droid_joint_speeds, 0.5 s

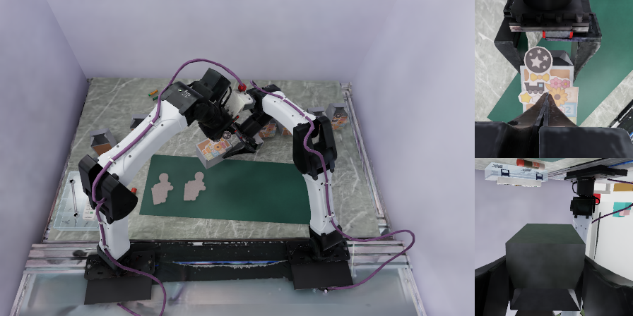R joints 22 129 107 -78 -54 77, 316 -11 157, -40 72 -57, -87 -49 0, 63. L joints -43 109 116 -66 8 15, 310 -6 242, 27 -45 -85, -87 -50 -1, 0. Camera -160 24 952, 48 -9 -87, -8 -100 6

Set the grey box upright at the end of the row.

[0.00, 0.00, 0.00, 0.00, 0.00, 0.00, 0.41, 0.00, -0.02, -0.09, 0.07, 0.00, 0.00, 1.00]
